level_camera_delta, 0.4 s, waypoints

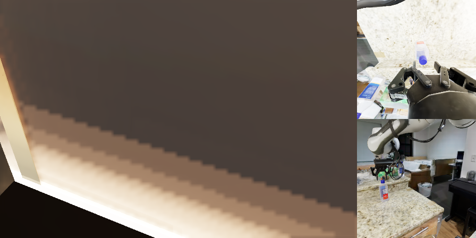R -233 653 853, -21 97 10, -41 0 -91, 65. Camera 849, 0 66 75, 100 0 0

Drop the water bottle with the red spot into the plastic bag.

R500532505500500500501
